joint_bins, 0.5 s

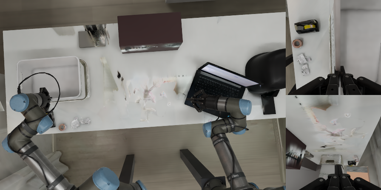R joints -82 -107 -106 -27 138 121, 611 -150 248, 20 77 -61, -98 20 -7, 0. L joints -54 -123 -55 -90 86 -54, 685 618 272, 8 -1 -100, 100 -1 8, 6. Camera 611 111 1552, 4 -1 -100, -9 -100 0

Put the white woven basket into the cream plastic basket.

128 128 128 128 128 128 1 130 131 112 145 122 132 1
